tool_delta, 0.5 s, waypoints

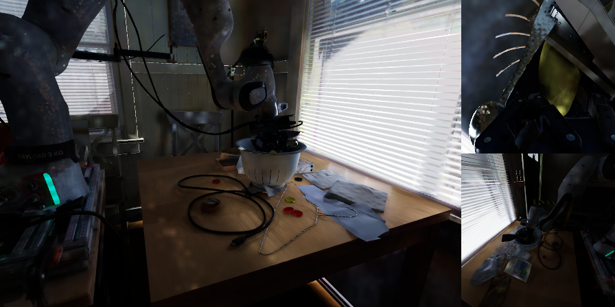R 163 268 896, 21 96 19, -97 19 13, 47. Camera 373, 0 28 96, 100 -1 0

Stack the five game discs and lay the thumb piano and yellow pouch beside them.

R480491483501501501460
